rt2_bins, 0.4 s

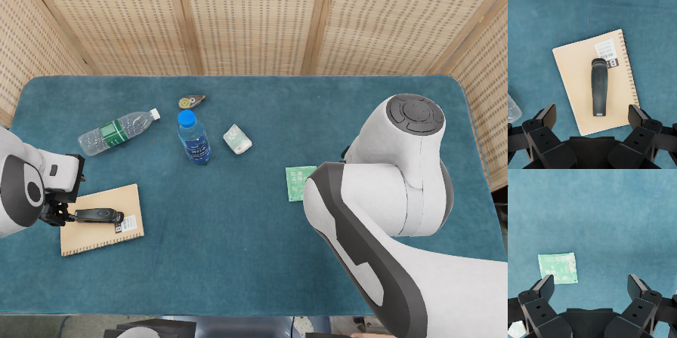R 380 -184 205, 1 0 -100, -100 -9 -1, 85. L 335 421 151, 2 -1 -100, -100 -6 -2, 85. Camera 147 -10 879, 37 4 -93, 8 -100 0

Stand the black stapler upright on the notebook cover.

0 128 128 128 128 128 128 0 128 128 128 128 129 128 1
